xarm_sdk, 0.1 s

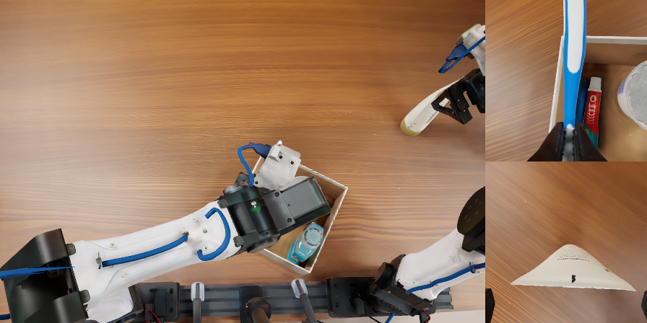R 357 -387 208, 35 24 -91, 55 -83 -1, 101. L 197 -12 155, 56 -4 -83, -35 -92 -19, 9. Camera 3 22 890, 31 -1 -95, -3 -100 0
right.set_servo_cartesian([356.8, -387.2, 207.8, -179.6, -24.7, 33.3])
right.set_gripper_position(840)
left.set_servo_cartesian([196.6, -12.4, 155.0, -166.9, -31.6, -27.6])
left.set_gripper_position(75)

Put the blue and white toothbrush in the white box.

right.set_servo_cartesian([363.5, -376.1, 169.7, -177.9, -24.1, 31.7])
right.set_gripper_position(850)
left.set_servo_cartesian([193.8, -4.2, 95.6, -163.9, -28.6, -28.7])
left.set_gripper_position(0)
